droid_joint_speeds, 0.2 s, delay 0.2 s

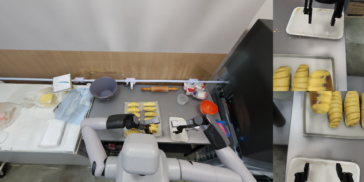R joints 91 98 -81 -123 29 19 80, 294 -266 101, 13 43 -89, 98 6 17, 54. L joints -79 35 77 -127 -98 66 17, 282 -76 80, 12 -55 -83, -99 -13 -6, 55. Camera -60 29 1018, 62 2 -78, 3 -100 0

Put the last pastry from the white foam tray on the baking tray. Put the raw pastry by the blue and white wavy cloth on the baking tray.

[-0.11, 0.02, 0.06, 0.00, 0.02, 0.00, -0.04, 0.24, -0.11, 0.00, 0.10, 0.01, 0.02, -0.09, -0.09, 0.30]
